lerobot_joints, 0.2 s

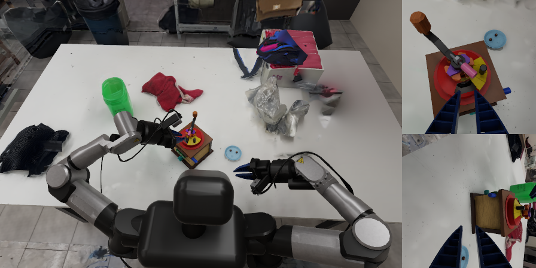R joints -66 -126 66 -131 12 -46 -66, 271 -167 157, 17 79 -59, 46 46 76, 18. L joints -78 83 -40 -116 -74 -63 -92, 408 88 202, 37 -59 -72, -84 -55 2, 19. Camera -130 -32 1051, 55 3 -83, 5 -100 0
{"right_j1.pos": -65.6, "right_j2.pos": -125.7, "right_j3.pos": 65.7, "right_j4.pos": -131.2, "right_j5.pos": 11.8, "right_j6.pos": -46.4, "right_j7.pos": -66.2, "right_grip.pos": 17, "left_j1.pos": -78.2, "left_j2.pos": 82.7, "left_j3.pos": -40.2, "left_j4.pos": -116.4, "left_j5.pos": -74.4, "left_j6.pos": -63.3, "left_j7.pos": -91.8, "left_grip.pos": 19}

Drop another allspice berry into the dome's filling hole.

{"right_j1.pos": -65.6, "right_j2.pos": -125.7, "right_j3.pos": 65.7, "right_j4.pos": -131.2, "right_j5.pos": 11.8, "right_j6.pos": -46.4, "right_j7.pos": -66.2, "right_grip.pos": 17, "left_j1.pos": -84.2, "left_j2.pos": 82.7, "left_j3.pos": -39.1, "left_j4.pos": -117.8, "left_j5.pos": -73.0, "left_j6.pos": -68.5, "left_j7.pos": -97.8, "left_grip.pos": 25}
